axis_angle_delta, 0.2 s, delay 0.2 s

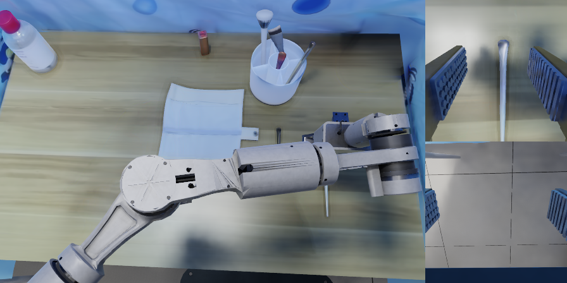R 394 -415 131, -1 2 -100, 100 -3 -1, 81. L 478 -104 62, 24 -5 -97, -2 -100 4, 49. Camera 235 92 768, 33 7 -94, 6 -100 -5

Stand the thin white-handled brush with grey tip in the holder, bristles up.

right position: 0.0 0.0 0.0
left position: -2.4 -0.8 -0.9; rotation: 0.01 1.00 -0.01 3.4; gripper: 5.0
